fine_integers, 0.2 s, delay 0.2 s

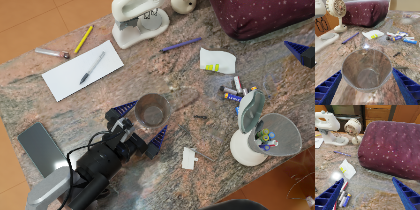R 434 -412 218, 74 31 -60, 38 -92 -2, 103. L 373 -25 48, 53 -80 -27, -84 -55 -1, 103. Camera 180 7 886, 25 -7 -97, -26 -96 0
43393,-41213,21817,-26050,-5055,-12964,10337,37266,-2489,4839,18728,-10148,14258,10254

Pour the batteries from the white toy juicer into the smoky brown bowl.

43393,-41213,21817,-26050,-5055,-12964,10340,35150,187,9474,18723,-10097,14249,10330
